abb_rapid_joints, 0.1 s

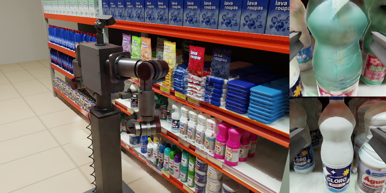R joints 87 -88 -139 -79 86 -62 -71, 347 -214 202, 99 5 -9, 5 -100 -1, 78. L joints 89 86 -23 -71 88 78 -116, 413 234 174, 100 -5 -8, -5 -100 0, 81. Camera -766 -1443 892, 55 76 -34, 81 -59 0
T_ROB_R: MoveAbsJ [86.6,-87.9,-139.3,-78.8,86.3,-62.2,-70.6], vmax, fine, tool0;
T_ROB_R: g_MoveTo 78.2;
T_ROB_L: MoveAbsJ [89.2,86.5,-23.3,-71.1,87.8,77.7,-116.0], vmax, fine, tool0;
T_ROB_L: g_MoveTo 81.0;

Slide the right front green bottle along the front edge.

T_ROB_R: g_MoveTo 78.9;
T_ROB_L: MoveAbsJ [91.0,86.2,-22.5,-72.1,88.7,78.6,-115.8], vmax, fine, tool0;
T_ROB_L: g_MoveTo 82.1;
